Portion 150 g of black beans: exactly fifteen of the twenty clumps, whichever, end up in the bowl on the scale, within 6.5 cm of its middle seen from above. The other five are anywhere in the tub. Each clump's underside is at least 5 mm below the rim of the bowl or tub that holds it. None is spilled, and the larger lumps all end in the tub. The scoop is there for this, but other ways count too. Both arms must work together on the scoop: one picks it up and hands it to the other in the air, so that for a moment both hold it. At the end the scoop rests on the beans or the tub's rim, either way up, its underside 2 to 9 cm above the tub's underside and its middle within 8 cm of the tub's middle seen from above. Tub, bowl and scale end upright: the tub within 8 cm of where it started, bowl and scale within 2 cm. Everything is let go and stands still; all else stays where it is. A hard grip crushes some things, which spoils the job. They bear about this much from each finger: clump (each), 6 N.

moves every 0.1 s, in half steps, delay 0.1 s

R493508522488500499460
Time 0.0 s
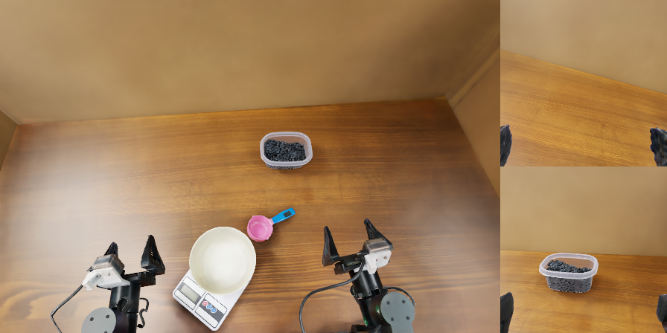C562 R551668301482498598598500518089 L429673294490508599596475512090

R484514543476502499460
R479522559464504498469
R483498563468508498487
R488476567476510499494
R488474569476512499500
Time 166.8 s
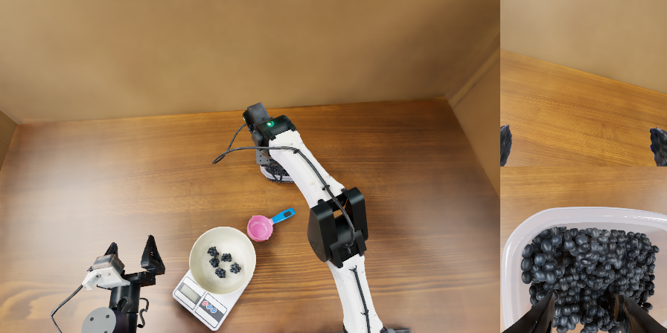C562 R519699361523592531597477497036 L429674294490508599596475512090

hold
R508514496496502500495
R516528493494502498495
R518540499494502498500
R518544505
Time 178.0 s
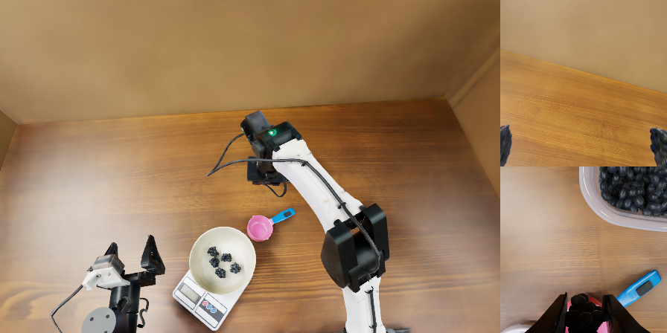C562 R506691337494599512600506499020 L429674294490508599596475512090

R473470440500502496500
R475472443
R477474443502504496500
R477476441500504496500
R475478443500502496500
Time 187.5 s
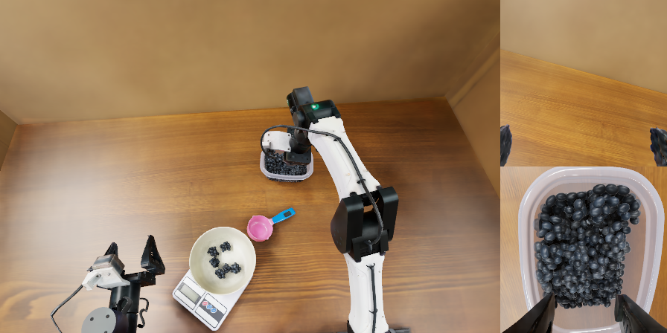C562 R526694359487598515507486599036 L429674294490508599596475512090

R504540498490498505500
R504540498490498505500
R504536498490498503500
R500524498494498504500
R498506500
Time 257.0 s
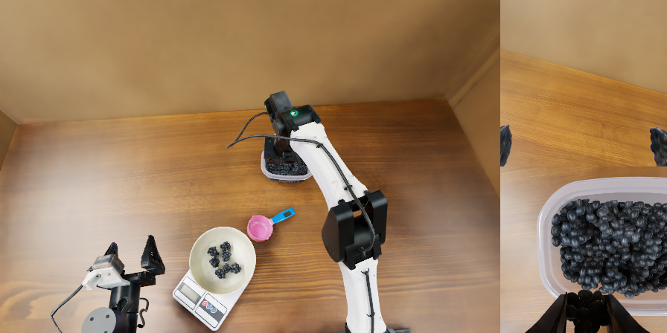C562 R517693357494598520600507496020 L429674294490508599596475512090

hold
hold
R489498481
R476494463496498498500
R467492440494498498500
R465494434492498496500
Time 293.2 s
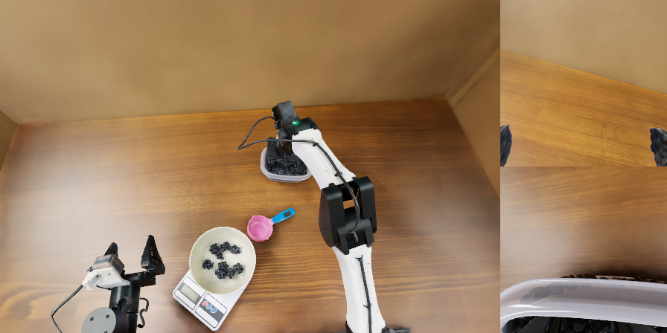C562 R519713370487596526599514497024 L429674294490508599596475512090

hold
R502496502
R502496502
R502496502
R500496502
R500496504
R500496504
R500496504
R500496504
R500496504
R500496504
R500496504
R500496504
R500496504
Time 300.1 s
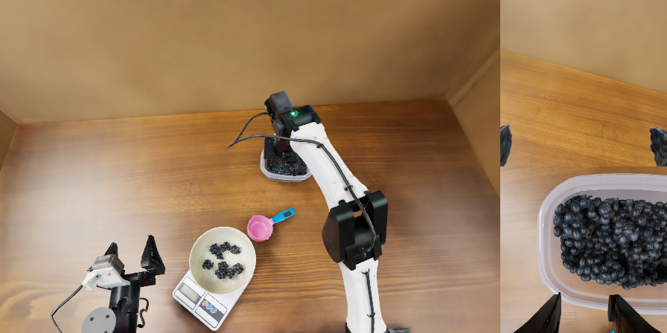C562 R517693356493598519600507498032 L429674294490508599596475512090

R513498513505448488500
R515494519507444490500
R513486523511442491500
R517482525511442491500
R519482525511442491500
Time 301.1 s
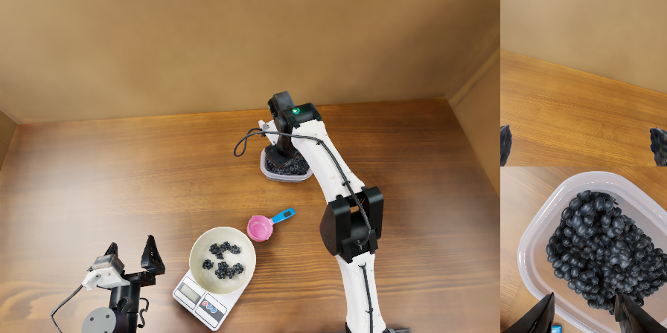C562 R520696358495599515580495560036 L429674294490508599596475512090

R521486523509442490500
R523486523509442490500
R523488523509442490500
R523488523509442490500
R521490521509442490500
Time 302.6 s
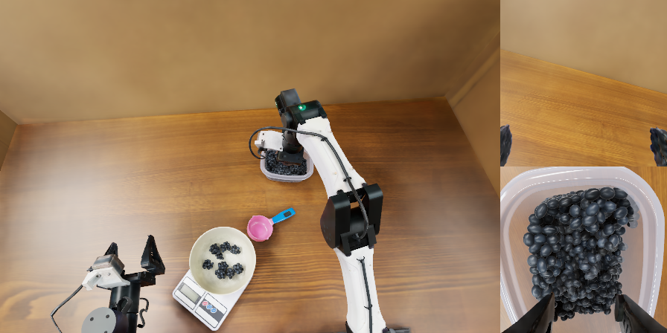C562 R525699362497599515516486598036 L429674294490508599596475512090

R513502511
R513500511
R513498511
R509496511
R506498508
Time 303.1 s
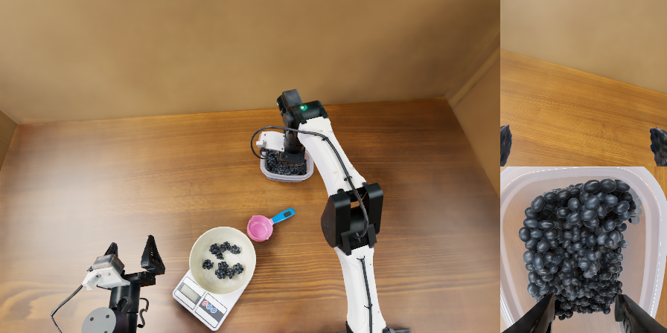C562 R526700362497599515515486598036 L429674294490508599596475512090

R500496506
R498494506
R498494504
R498494504
R498494504
R498496502
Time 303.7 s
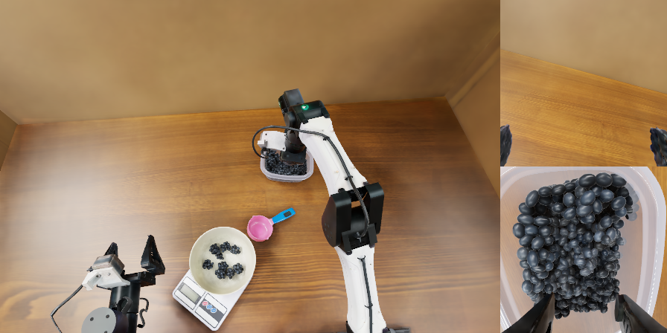C562 R527700363497599515515486598036 L429674294490508599596475512090

hold
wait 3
R501514490496500500495
R503528482492500500495
R503540482492500500500
R501544486494500500500
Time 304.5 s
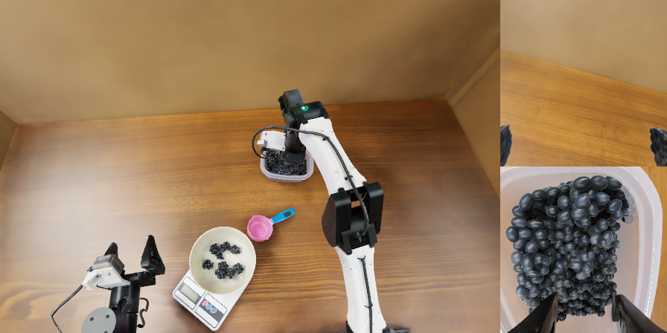C562 R527702363497599516515485598032 L429674294490508599596475512090

R500538494
R500534494
R500536494
R503544490494500498500
R503542486492500498500
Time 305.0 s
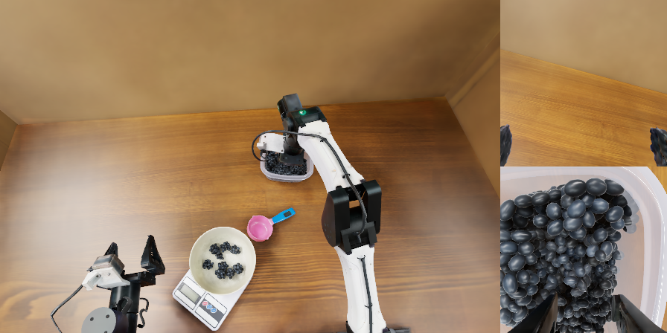C562 R526706365496598518515483597032 L429674294490508599596475512090

R505540484490500497500
R503536488492500498500
R503536488494500500500
R503536488494500500500
R503536486492500498500
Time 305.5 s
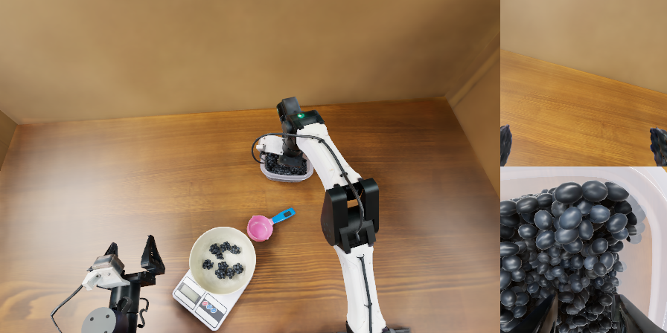C562 R526710366496598518515482597032 L429674294490508599596475512090

R503528488494500498500
R503528490494500498500
R503526488494500500500
R503526486492500500500
R503526484492500498500
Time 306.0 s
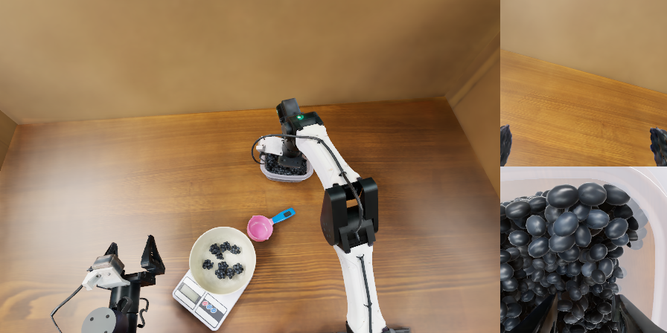C562 R526711367496598519515481597032 L429674294490508599596475512090

R505526484492500498500
R505524484492500498500
R503524484492500498500
R503520486492500500500
R503512490
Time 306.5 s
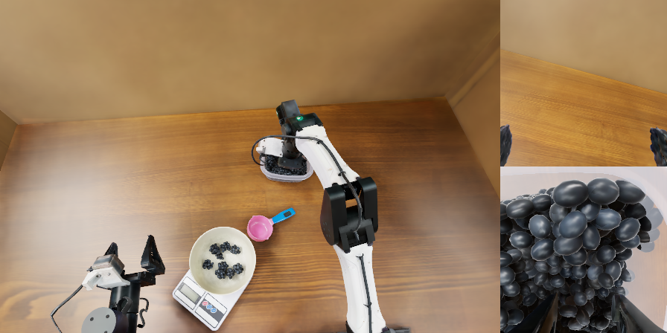C562 R526713366496598517515483597032 L429674294490508599596475512090

R502506492
R502504494
R500504494
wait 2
R500502498500500500495
R500502498500500500495
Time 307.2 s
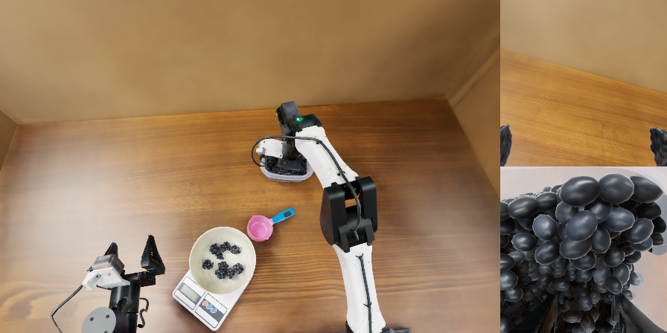C562 R526714365496599517515484598031 L429674294490508599596475512090

R502500498500500500495
R502498498500500498495
R502498500500500498495
R502498502500500498495
R502496504
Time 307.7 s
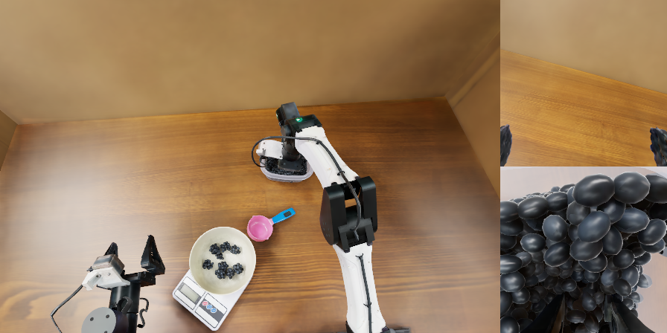C562 R526715364496599515515486598022 L429674294490508599596475512090

R500496506
R500496506
R500496506
R500496506
R500496506
R500496506
R500498506
hold
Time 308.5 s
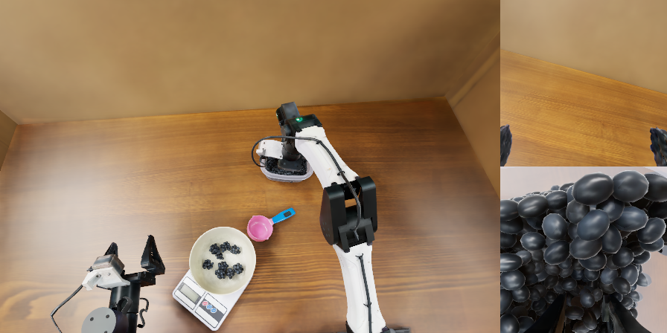C562 R526714365496599515515485598021 L429674294490508599596475512090

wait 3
R498490500502500502500
R498482502
R498472502506500502500
R498460508510500503500
R498462504508500502500
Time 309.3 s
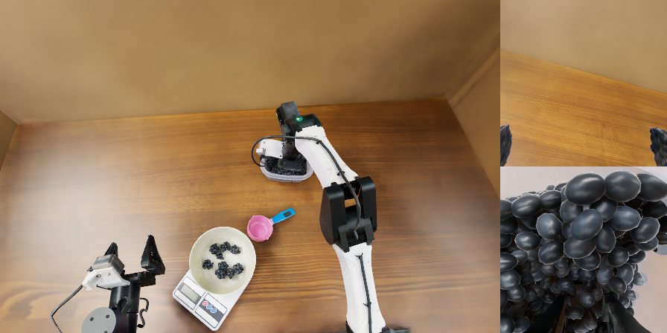C562 R526714365497599516515485598021 L429674294490508599596475512090

R498462504508500502500
R498462504508500502500
R498462504508500502500
R498462504508500502500
R498464502506500502500
R498468502506500502500
R498478500
R498494498
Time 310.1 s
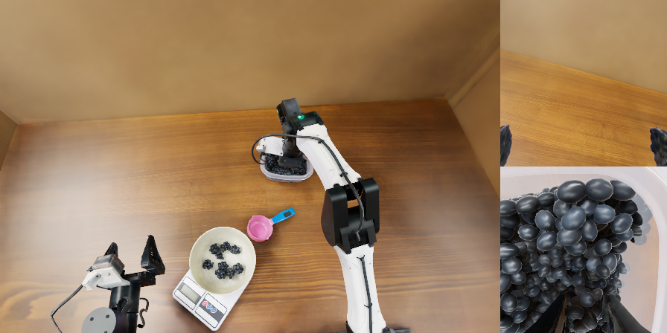C562 R526710366496598519515482597021 L429674294490508599596475512090

R498504496
R500508494
R500508496
R500508496
R498506496
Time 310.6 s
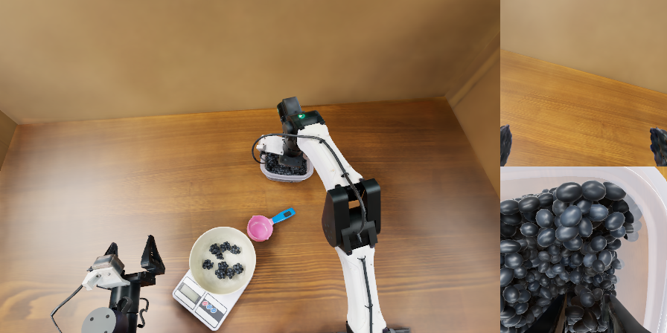C562 R526709366496598520515481597021 L429674294490508599596475512090

R498506498
R500506498
R500506498
R500506498
R500506498
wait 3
R497486510506500502500
R495470520512500505500
R493450520514500505500
R491428520514500505500
R489424509510512507500
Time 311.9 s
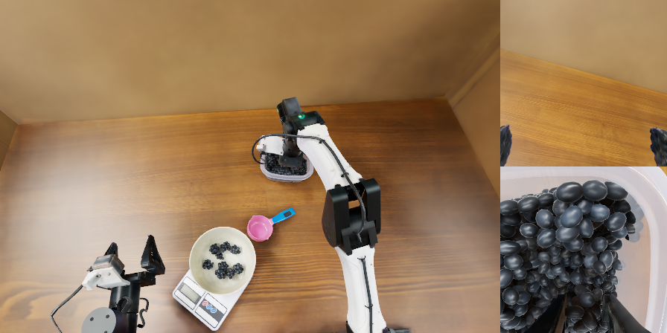C562 R526708366496598520515481597021 L429674294490508599596475512090

R488424503508522508500
R488438497503538510500
R486446499503548512500
R482450505507554514500
R476454503507556516500
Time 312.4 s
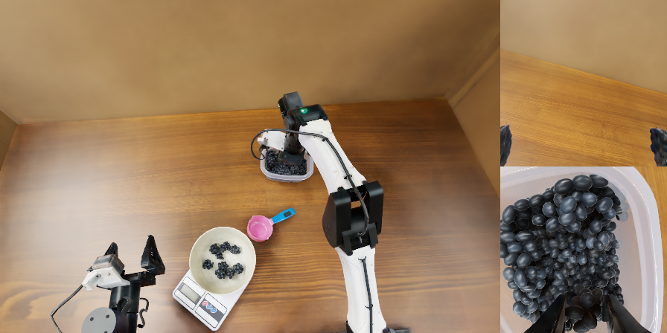C562 R527703364497598517532485594021 L429674294490508599596475512090

R474454501507556516500
R474454497505556516500
R474458495505556516500
R476462493503558516500
R477466489501558516500
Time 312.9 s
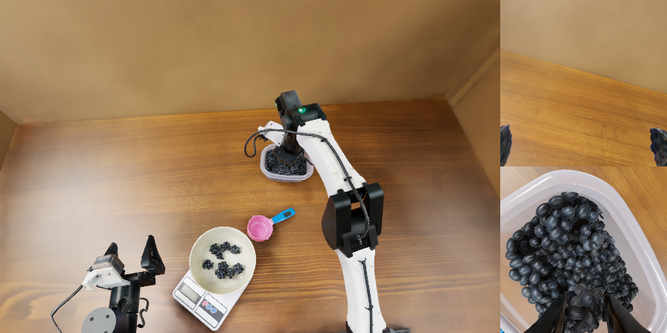C562 R524700363496598518561488578021 L429674294490508599596475512090

R477470487501558516500
R477472487499558516500
R477472485499558516500
R477470489501558516500
R477468487501558516500
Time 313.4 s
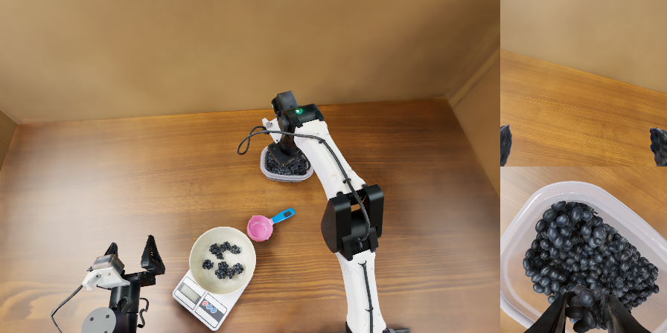C562 R522699361496598518585494553021 L429674294490508599596475512090

R477470487499558516500
R477472487499556516500
R477472487499556516500
R475470487499556516500
R475470487501558516500
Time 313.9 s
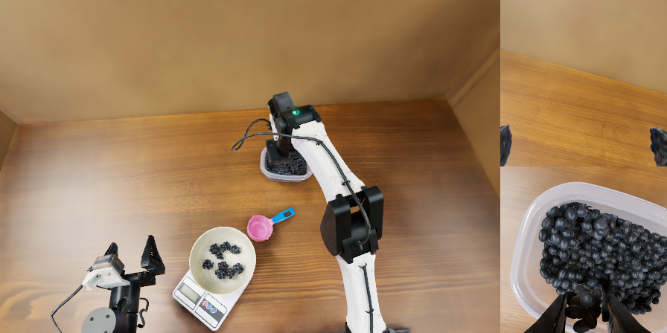C562 R520697359496598518598501518021 L429674294490508599596475512090

R475470487501558516500
R481472489501542514500
R484474495503526510500
R486478495504514508500
R488480497504508506500
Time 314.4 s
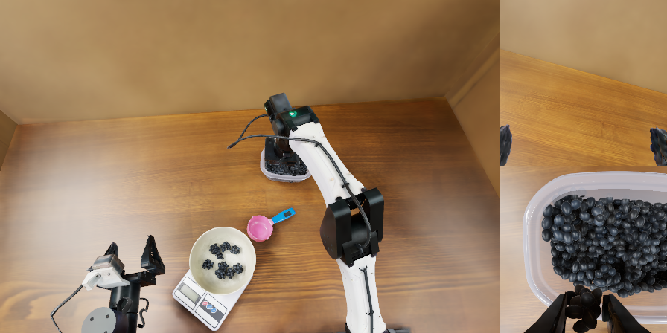C562 R518696357496598517600505495021 L429674294490508599596475512090

R486478499504504504500
R486476501506502504500
R488478501506500504500
R492480502
R496488502
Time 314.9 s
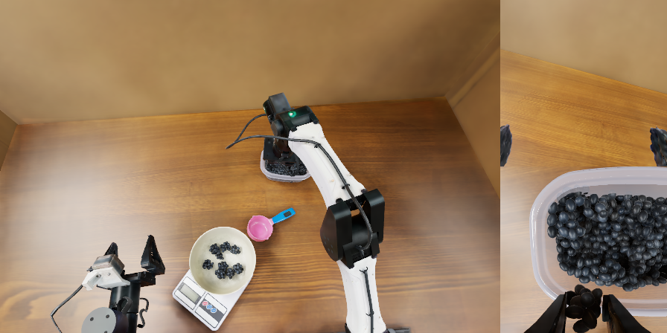C562 R517694356494598518599507493021 L429674294490508599596475512090

hold
R498506502
R498506502
R500506502
R500506502
R500506502
R500506502
R500506502
R500506502
R500506502
R500506502
R500506502
R500506502
R500506502
R500504502
R500504500
hold
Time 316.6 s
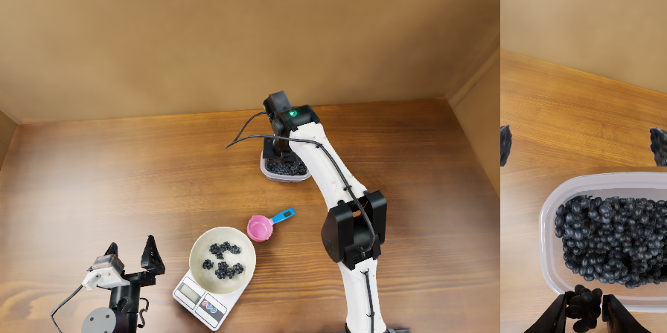C562 R516693356493598520599508493021 L429674294490508599596475512090

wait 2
R489498481498500500500
R480492461496500498500
R471488442494500498500
R470480430494500498500
R474460431
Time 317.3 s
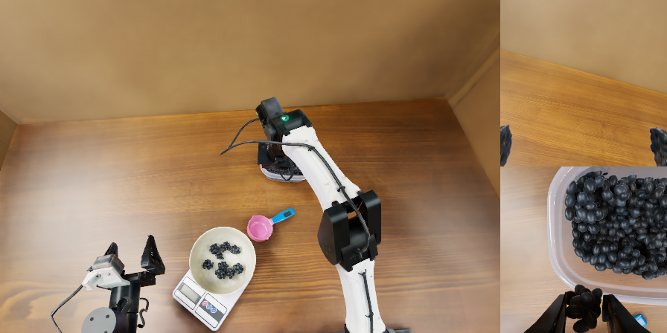C562 R512696351494599515600507495021 L429674294490508599596475512090

R480450433500504498500
R479450435
R482460431498504496500
R486468427496504496500
R488468427496504494500
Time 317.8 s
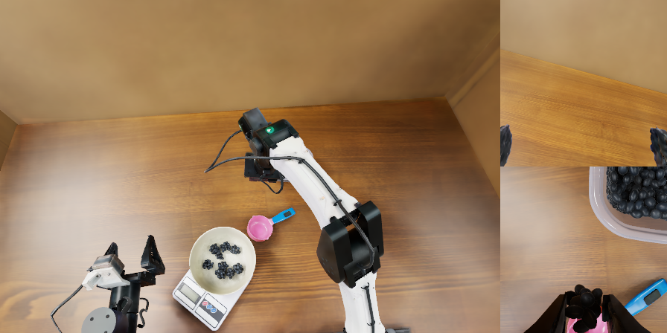C562 R504691340493599513600507497021 L429674294490508599596475512090

R490468427496506494500
R490468427496506494500
R490470427498506494500
R490474427498506494500
R490476427496506494500
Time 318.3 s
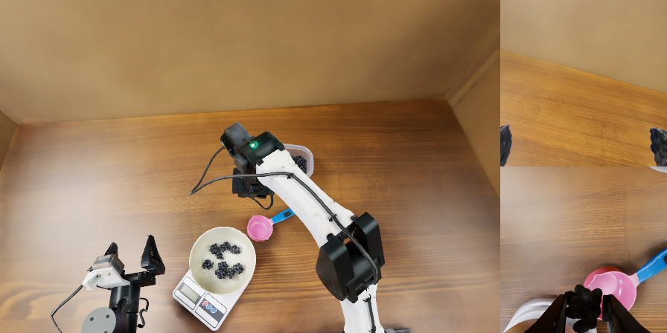C562 R496689326495600508600505498021 L429674294490508599596475512090

R492476427496506494500
R492480429496506494500
R492480429498506494500
R492480429498506494500
R492482427496506494500
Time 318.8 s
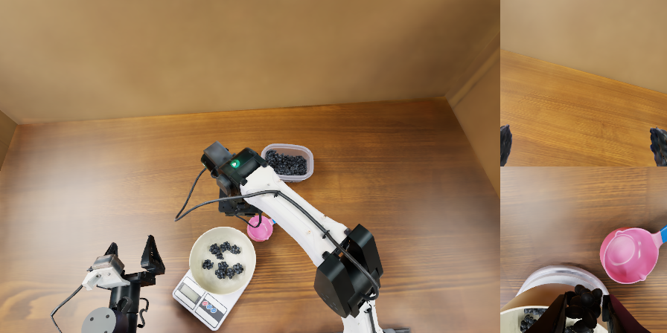C562 R490688314497600504600503499021 L429674294490508599596475512090

R494482428496506494500
R494484428496506494500
R498488426494506494500
R500492424492506492500
R506508428494506492500
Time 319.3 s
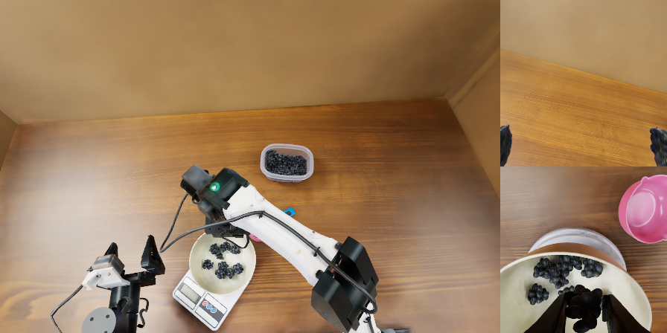C562 R484688301500600500600500500021 L429674294490508599596475512090

R508520432494506492500
R511530446496506494500
R510530462500506498500
R511524473500506498500
R511514479502506500500
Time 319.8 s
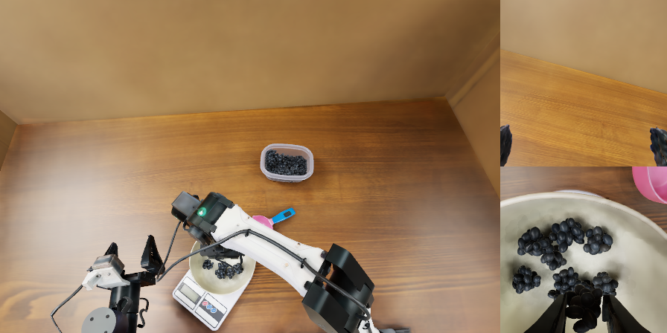C562 R483696291506600496600494501021 L429674294490508599596475512090

R505508486504506504500
R505506488504504504500
R507502488
R507500488
R507502488502504502500
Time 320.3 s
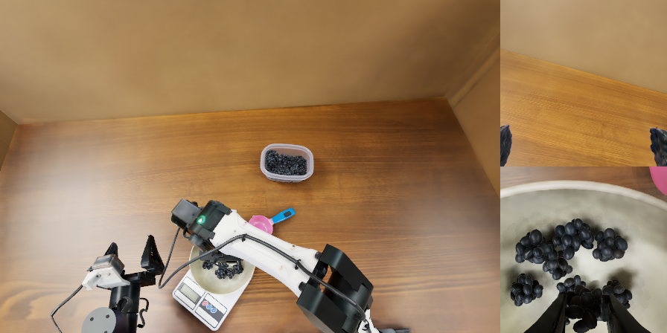C562 R481700290504600498600496499021 L429674294490508599596475512090

R507506488
R511504487502504500500
R513498487
R515496489
R515492491
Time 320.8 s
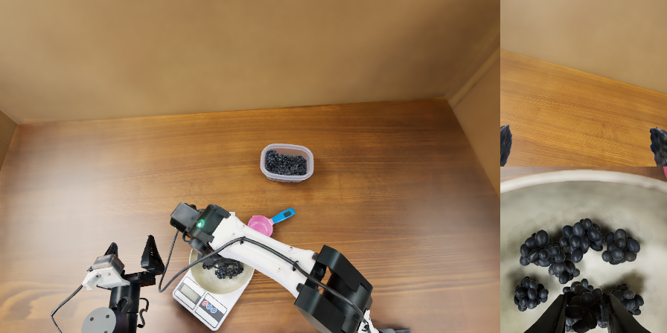C562 R480702289502600499600498499021 L429674294490508599596475512090

R515492491
R514492493
R512490495
R508488498
R504492500
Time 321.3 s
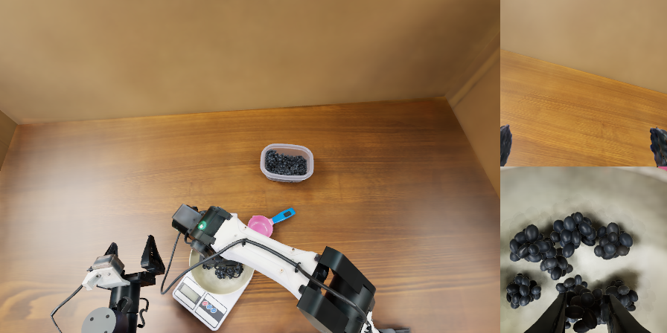C562 R481702288503600499600497498021 L429674294490508599596475512090

hold
R504502500
R504502500
hold
hold
